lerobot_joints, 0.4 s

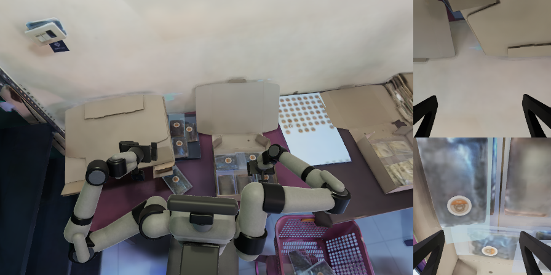R joints -48 75 -64 -119 -64 -48 -53, 328 -255 110, 9 -13 -99, -9 99 -13, 78. L joints 52 72 127 -141 6 -66 -67, 281 252 415, 79 -3 -61, 0 100 -4, 89. Camera -181 -17 1263, 51 3 -86, 7 -100 1
{"right_j1.pos": -47.6, "right_j2.pos": 74.5, "right_j3.pos": -64.0, "right_j4.pos": -118.8, "right_j5.pos": -64.2, "right_j6.pos": -48.1, "right_j7.pos": -52.8, "right_grip.pos": 86, "left_j1.pos": 51.5, "left_j2.pos": 71.6, "left_j3.pos": 127.1, "left_j4.pos": -140.8, "left_j5.pos": 6.5, "left_j6.pos": -66.4, "left_j7.pos": -67.4, "left_grip.pos": 99}

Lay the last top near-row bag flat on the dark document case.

{"right_j1.pos": -46.1, "right_j2.pos": 76.2, "right_j3.pos": -62.7, "right_j4.pos": -119.6, "right_j5.pos": -64.9, "right_j6.pos": -48.9, "right_j7.pos": -52.5, "right_grip.pos": 86, "left_j1.pos": 51.5, "left_j2.pos": 71.6, "left_j3.pos": 127.1, "left_j4.pos": -140.8, "left_j5.pos": 6.5, "left_j6.pos": -66.4, "left_j7.pos": -67.4, "left_grip.pos": 100}
